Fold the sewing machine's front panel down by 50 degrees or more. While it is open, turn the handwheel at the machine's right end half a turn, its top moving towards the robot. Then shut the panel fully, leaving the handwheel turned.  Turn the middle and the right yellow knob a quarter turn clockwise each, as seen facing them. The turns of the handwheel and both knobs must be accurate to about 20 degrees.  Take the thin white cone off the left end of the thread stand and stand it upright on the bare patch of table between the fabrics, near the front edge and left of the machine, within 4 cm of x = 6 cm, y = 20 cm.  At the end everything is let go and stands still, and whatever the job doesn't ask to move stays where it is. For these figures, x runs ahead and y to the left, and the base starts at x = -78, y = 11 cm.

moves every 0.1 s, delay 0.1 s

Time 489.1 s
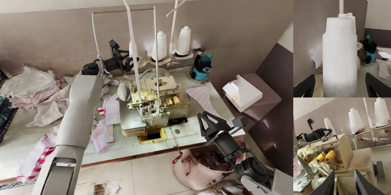C549 R551609327454489588582532547028e650618199 L486601407581500558558499419069e442625270 E490550

L500499501500500500489
L500500500500500500489
L501500500500500500489
L500500500500500500489
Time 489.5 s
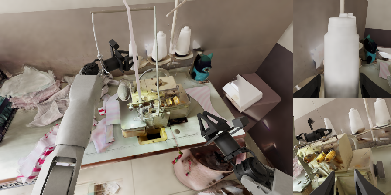C549 R551609327454489588582532547028e650618199 L486601408581500558558499419052e442624270 E490550

L501500500500500500489
L501500500500500500489
L500500500500500500489
L500500500500500500494
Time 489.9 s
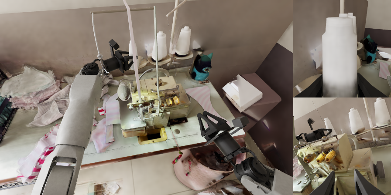C549 R551609327454489588582532547028e650618199 L486601408581500558558499419044e442624270 E490550

L500500500500500500494
L500495500500500500494
L500490500500500500505
L497483498
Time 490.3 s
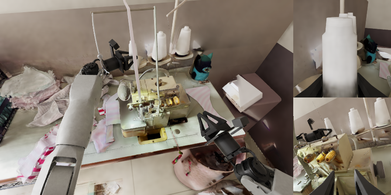C549 R551609327454489588582532547028e650618199 L486601408581501558558499419044e441624270 E490550

L493477496
L494481497
L493489499
L496496500
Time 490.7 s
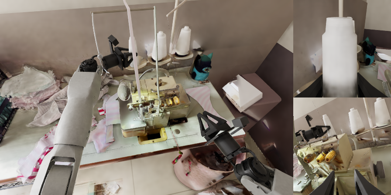C549 R551609327454489588582532547028e650618199 L486596407581501558558500419044e441624270 E490550

hold
hold
hold
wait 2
L484499490
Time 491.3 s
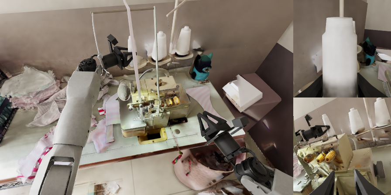C549 R551609327454489588582532547028e650618199 L485596407581501558558500419044e440624270 E490550

L470500480
L452501469
L442508464
L443509457
